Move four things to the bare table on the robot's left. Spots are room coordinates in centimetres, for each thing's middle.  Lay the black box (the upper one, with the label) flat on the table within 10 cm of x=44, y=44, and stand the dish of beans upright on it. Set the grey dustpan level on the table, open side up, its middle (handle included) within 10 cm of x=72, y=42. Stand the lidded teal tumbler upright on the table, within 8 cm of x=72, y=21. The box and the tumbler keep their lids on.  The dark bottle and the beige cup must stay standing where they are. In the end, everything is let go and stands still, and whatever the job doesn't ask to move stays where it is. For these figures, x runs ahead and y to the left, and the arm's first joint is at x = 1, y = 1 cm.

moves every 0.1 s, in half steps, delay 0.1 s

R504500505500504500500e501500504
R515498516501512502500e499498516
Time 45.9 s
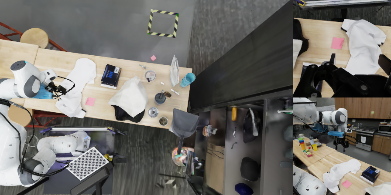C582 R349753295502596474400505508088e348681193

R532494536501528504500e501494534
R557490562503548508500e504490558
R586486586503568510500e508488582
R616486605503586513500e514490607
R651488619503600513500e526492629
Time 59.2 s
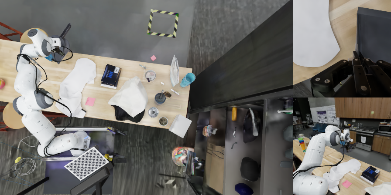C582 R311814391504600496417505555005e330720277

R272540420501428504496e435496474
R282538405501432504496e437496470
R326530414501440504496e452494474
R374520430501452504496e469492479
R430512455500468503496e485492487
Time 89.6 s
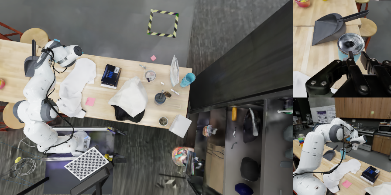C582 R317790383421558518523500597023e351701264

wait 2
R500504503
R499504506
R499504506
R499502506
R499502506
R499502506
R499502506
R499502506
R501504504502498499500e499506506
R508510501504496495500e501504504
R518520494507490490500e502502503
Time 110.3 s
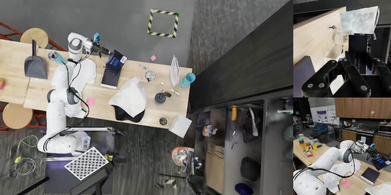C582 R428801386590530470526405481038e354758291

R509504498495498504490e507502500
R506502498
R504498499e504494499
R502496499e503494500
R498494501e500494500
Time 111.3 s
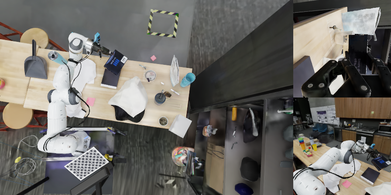C582 R429801386590532470527405483038e355758291

R502502496e500504500
Re500508500
hold
hold
hold
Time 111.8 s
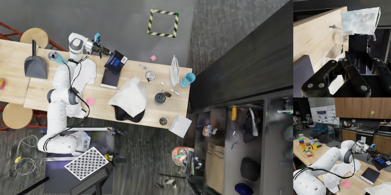C582 R429801385590531470527405484038e355758290

hold
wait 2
R489500506e496508501
R456494521500492500490e478498501
R402486542500482497490e453480501
R331476566500470497490e423458498
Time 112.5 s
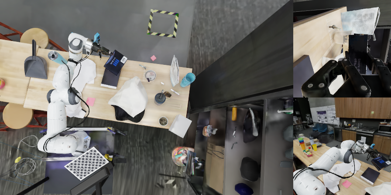C582 R428801386590531470527405484038e354757290

R262466581500456497490e394432490
R308472561500464497490e414440490
R274466554500458497490e403422478
R241460540499450496490e392406464
R181454524499438496490e373386443
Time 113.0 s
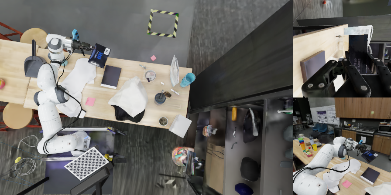C582 R387795398595530492529405490038e336749288

R252464508499452498490e402406451
R217460479499446498490e395392429
R195458446499438498490e397380408
R280470456499452498490e429404426
R243466417500444497490e425394401
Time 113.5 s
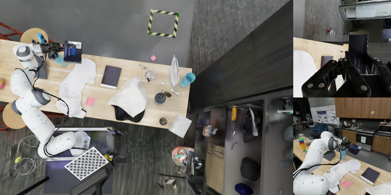C582 R329788398592528526529404500038e315733278

R219464380499436498490e428384379
R295474403500448500490e452408404
R270470361500442500490e457398382
R269470326498436501490e469394367
R338478370498450501490e486418400
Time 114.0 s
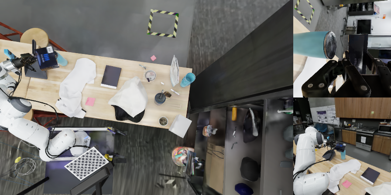C582 R278783376577528557527404510038e301717259

R330478333498446501490e495414385
R338480311498442501490e509414380
R337484287497436502490e521414373
R352486271497438502490e532416375
R384486282495444504490e542426387
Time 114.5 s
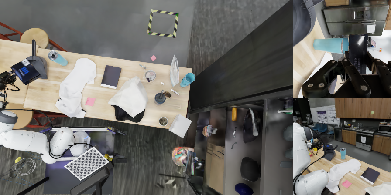C582 R242780340551528581521404520038e299703237

R419488318495452504490e548438411
R452490368495462504490e547450436
R477492427497474502490e536466462
R491492474498486504490e525480483
R496492505498494504490
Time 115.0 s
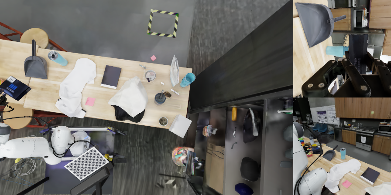C582 R227779306527530592514405527038e304694222

R493492518
R489494518
R486494518
R485494517
R487492515
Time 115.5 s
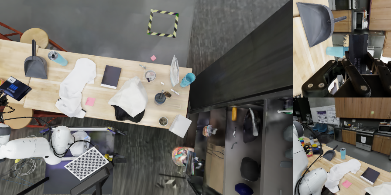C582 R228780306526530592514405527038e306692221

R489492511
R489494506
R491496502
R494500499
R496502498
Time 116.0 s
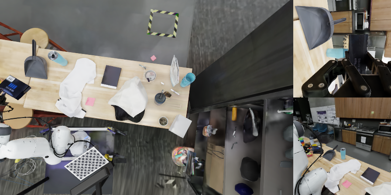C582 R227778307525531592516405528038e306692221

R499504498
R499504498
R499504498
R499504498
R499504498
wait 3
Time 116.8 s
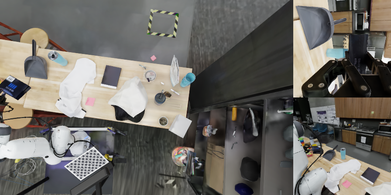C582 R227779307525531592515405528038e306693221

hold
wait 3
R503530500
R503560500
R503582500
R500598500
